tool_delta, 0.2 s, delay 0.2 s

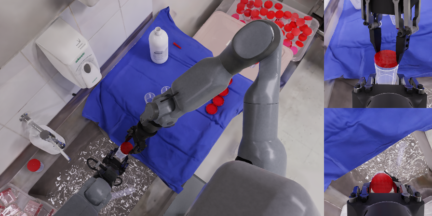R -136 1100 241, -48 86 -19, 33 -3 -94, 51. L -164 1147 231, 17 74 65, 77 31 -56, 45. Camera 1498, 0 94 35, 100 0 0

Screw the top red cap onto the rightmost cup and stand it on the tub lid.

R498499509500500500459 L500500500500500500497
